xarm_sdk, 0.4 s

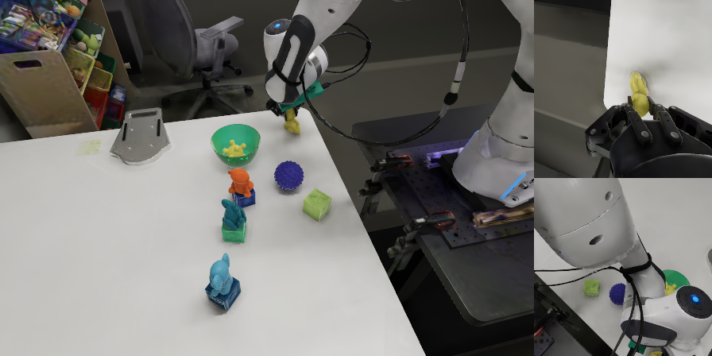R 346 -464 57, -19 -20 -96, 96 15 -23, 35. Camera 611 400 726, -14 -66 -74, -98 21 0
arm.set_servo_cartesian([345.6, -464.2, 57.5, -166.8, 9.3, 100.9])
arm.set_gripper_position(338)

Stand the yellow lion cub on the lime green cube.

arm.set_servo_cartesian([350.7, -405.7, 105.2, -167.0, 8.8, 108.0])
arm.set_gripper_position(0)
